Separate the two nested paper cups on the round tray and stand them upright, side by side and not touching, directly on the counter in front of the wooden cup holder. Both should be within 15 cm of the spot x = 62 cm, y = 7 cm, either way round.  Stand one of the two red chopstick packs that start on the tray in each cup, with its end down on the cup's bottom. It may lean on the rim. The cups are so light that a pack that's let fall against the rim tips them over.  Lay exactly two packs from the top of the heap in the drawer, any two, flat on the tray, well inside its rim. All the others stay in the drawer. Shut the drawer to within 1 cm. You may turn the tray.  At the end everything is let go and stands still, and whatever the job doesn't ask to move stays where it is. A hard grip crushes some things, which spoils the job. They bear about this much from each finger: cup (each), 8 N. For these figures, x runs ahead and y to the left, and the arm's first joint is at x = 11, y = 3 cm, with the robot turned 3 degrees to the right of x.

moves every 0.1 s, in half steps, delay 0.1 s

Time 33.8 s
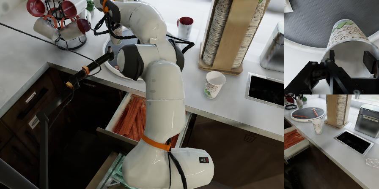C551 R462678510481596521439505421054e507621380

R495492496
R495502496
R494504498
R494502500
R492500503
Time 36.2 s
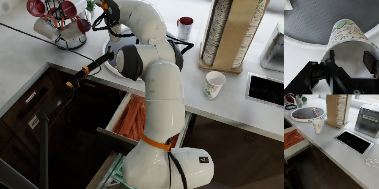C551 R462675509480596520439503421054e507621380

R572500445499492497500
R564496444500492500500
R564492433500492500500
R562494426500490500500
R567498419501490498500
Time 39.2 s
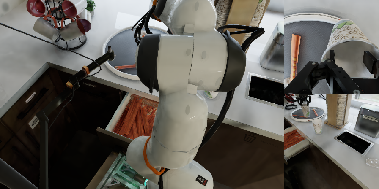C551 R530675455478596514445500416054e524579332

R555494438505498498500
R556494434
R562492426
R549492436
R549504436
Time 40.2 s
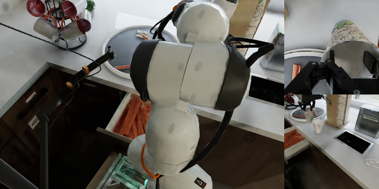C551 R552679435478596514446500416054e522576322

R505552493508498497500
R504546500508498497500
R505536504508498497500
R504532506505496498500
R503528508507496499500
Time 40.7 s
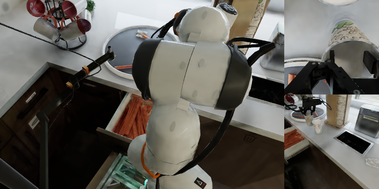C551 R553686433478596514446500416054e523576323

R503528508507498499500
R503528508508498497500
R503528508506498496500
R501524507506496496500
R501518507506496496500
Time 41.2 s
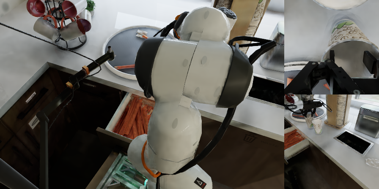C551 R554690433478596514446500416054e524577324

R501512507506496496500
R500510506506496496487
R500508506508496497487
R498508506505498498489
R497504503
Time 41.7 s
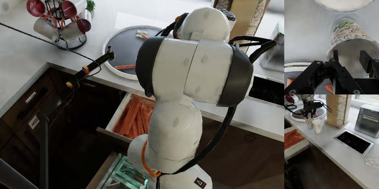C551 R554692433478596515447502415042e524577325

hold
R500500500
R500500500
hold
hold
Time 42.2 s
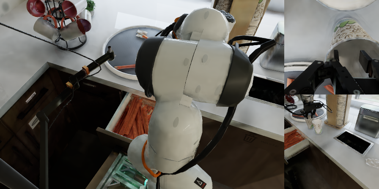C551 R554692434479596516447503415042e524577324

R499452497
R498406495500498500500
R472412510499488504500
R448432527497478507500
R433466538496472509500
R425500548497468514500
R426522555496468516500
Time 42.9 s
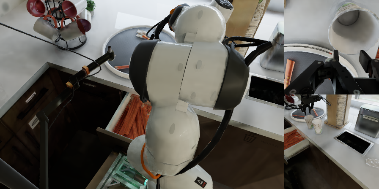C551 R547682438476596516456504411042e522576323

R429532560494468515500
R451526547495476513500
R449522551495474513500
R444518553495472513500
R435516560494468515500
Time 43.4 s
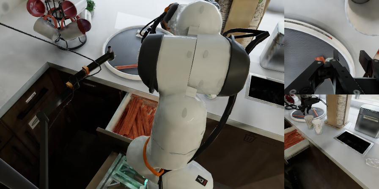C551 R534687446469594512472502404042e525579332

R448512550495476513500
R447512552495474513500
R444512553495472513500
R439512555495470513500
R450510549496474511500
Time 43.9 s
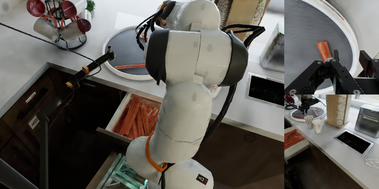C551 R522690454461592506488502401042e529583341

R459510544494476509500
R469508539494480509500
R476506533493480506500
R480504529494482504500
R486504525494484504500
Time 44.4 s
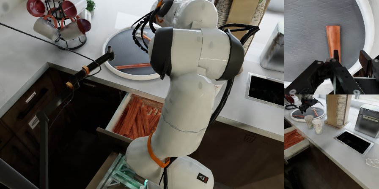C551 R513693462455589502500502400042e532588349

R490502520495486502500
R493502517495488502500
R497502514493490501500
R497502512494490500500
R497502512494488500500
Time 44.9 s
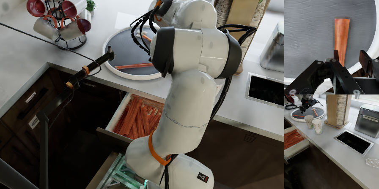C551 R509694465453588499505502400042e533591354

R501500509494490500500
R504498506494492500500
R509498504494494500500
R513498501494496498500
R512496498494496498500
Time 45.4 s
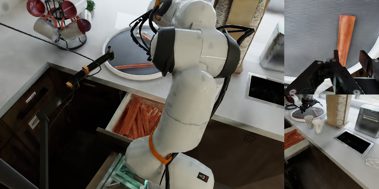C551 R507694467452588498508502400042e533593356

R512496498494496498500
R512496498494498498500
R509498499
R506502500
R504502500
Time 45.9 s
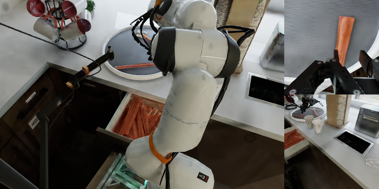C551 R508694466453588495511501401042e534594357

hold
hold
hold
hold
hold
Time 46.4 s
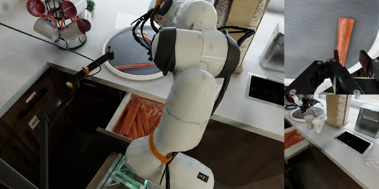C551 R508694467453588495510499400042e534594357

R488524497
R479546498
R470562499
R470564501
R471560503
R474550505
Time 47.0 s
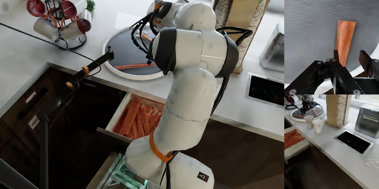C551 R506701466452588493510497401042e534596359

R479540504505500498500
R481532505505500498500
R483528504505500498500
R485524505508500497500
R486524503508500497500
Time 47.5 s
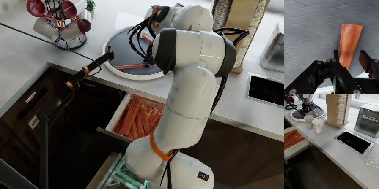C551 R503706466452587492510497401042e534598362

R486524503506500496500
R487520501505500498500
R488514502505500498500
R490510503505500498500
R490510503505500498460
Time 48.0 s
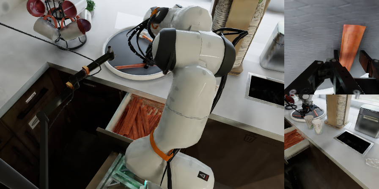C551 R502708466452588493511497401042e534599362

R490510503505500498460
R491510501505500498460
R494512500505500498470
R494512498503500497479
R495512496503500497483
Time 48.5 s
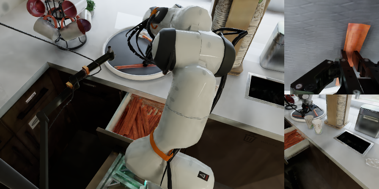C551 R502707467452588494510498401017e534598362

R495512496503500497483
R495512496503500497483
R495512496
R495512496
R495512496
R495512496
R495512496
R495512496
R495512496
R495512496
R495512496
R495512496
R495512496
R495512496
R511468489502502494490
R525426482502502490490
R559400465502506479490
R591382444501510470490
R614380425499512465490
R623386414498514462490
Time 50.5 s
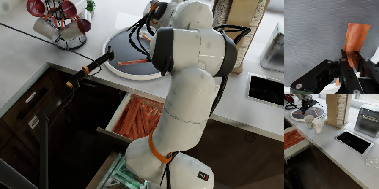C551 R509696466461592497508500400017e532593356

R623394409498514462490
R619400408498514462490
R616406409498514462490
R614406410496514462490
R614408410497512460490
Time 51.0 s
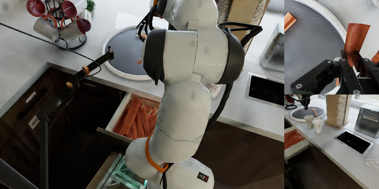C551 R533677455484599499500499400017e527582340

R616408411495512459490
R616410411496512457490
R615412412494512457490
R615414412494512457490
R613416412493512454490
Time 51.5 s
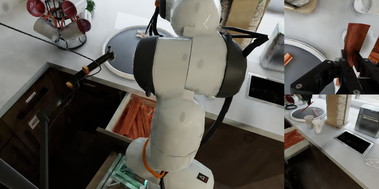C551 R556660442513599497493498400017e523578328

R601428420493510458490
R587438427495510464490
R576446434496510468490
R554464446496508477490
R558470446496508477490
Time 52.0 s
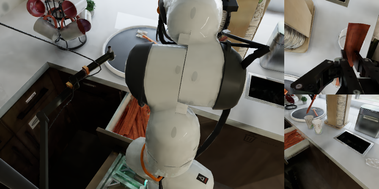C551 R575647432537593494488498401017e519576321

R565474444495508474490
R573476441494510472490
R559480448496510477490
R553488452497508480490
R547492458500508483490
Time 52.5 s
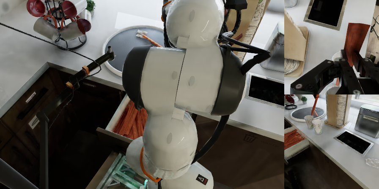C551 R587643425551585489484497401017e518575318

R543496461500506485490
R539498468501506487490
R532498474503504488490
R528498479504504491490
R523498481504502491490
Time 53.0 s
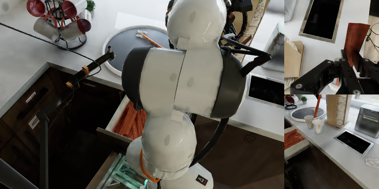C551 R594642421558580486480497402017e518575317

R523498481503502493490
R521498480503502493490
R521498480503502493490
R517498483505502493490
R512500487504502495490
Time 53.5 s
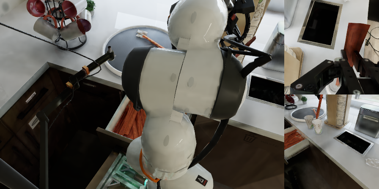C551 R598642419562577485479497402017e518575316

R506500490
R504498491
R504498491
R504498491
R504498491
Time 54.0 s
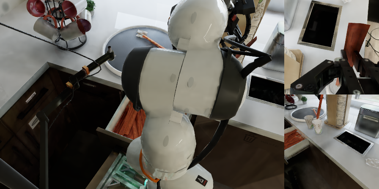C551 R599642418562577485478498402017e518575316

R503498493
R500500496
hold
hold
hold
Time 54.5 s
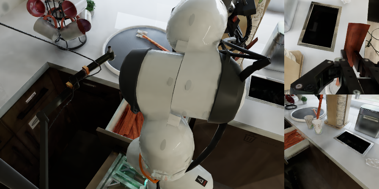C551 R599642417563576486478500402017e517575315

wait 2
R496530505
R493558506
R489584506499498502490
R487598506
R486604507
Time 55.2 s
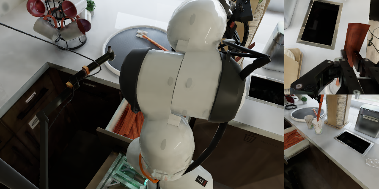C551 R598649417563577486478500402017e517575315

R486600507499500502490
R490570509
R493560508500500504490
R494552509501500507490
R496550509503500508490
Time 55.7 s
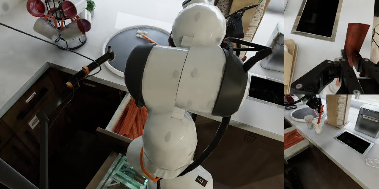C551 R596665417561578486479500402017e519576318

R500542506501502507490
R502538505501502509490
R502534505502502512490
R502532505502502512490
R500524504502502512490
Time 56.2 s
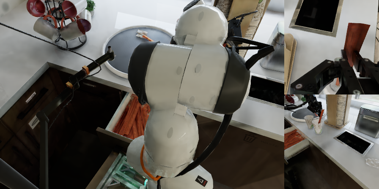C551 R596672418559580488479500402017e521576320

R500524504500502511490
R499524504502500512490
R499526504501500513490
R499528504500500515490
R500522504499500513490
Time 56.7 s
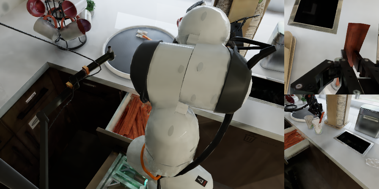C551 R596675417556582489478501402017e522576321

R500516504498498510490
R500512506499498508490
R498508506497496507490
R498508506497498507490
R499508504497498507490
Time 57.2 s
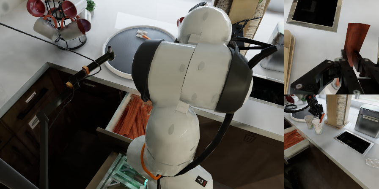C551 R596676417554583489477502403017e522576321

R500506504498498506490
R502502505
R501500507
R501498507
R502498505
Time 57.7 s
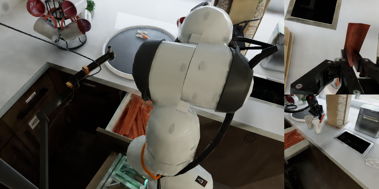C551 R596678417552585488479500402017e523576321

R501498503
hold
hold
hold
hold
R499498497500500500521
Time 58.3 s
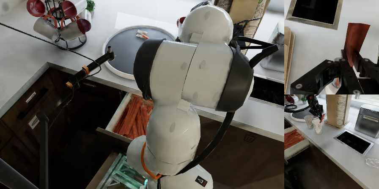C551 R596677418552585489479500402017e523576322

R499498497500500500521
R499498497500500500521
R499498497500500500513
R499498497500500500505
hold
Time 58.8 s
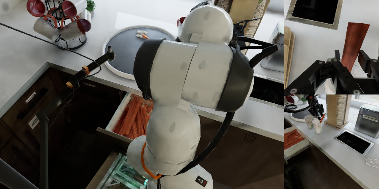C551 R596677418552585489479500402038e523576322

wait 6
R474466507499502502500
R446432517501502503500
R426438535505508509508
R413458549510512513508
R416486555512514518506
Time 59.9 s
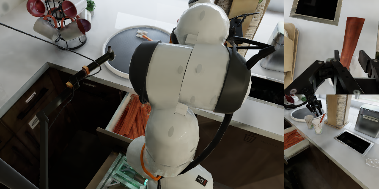C551 R590671421549587490477502403043e521576320

R422512559512518520500
R428526562513522520500
R429534569513524522500
R428536572513524522500
R426536576514524523500
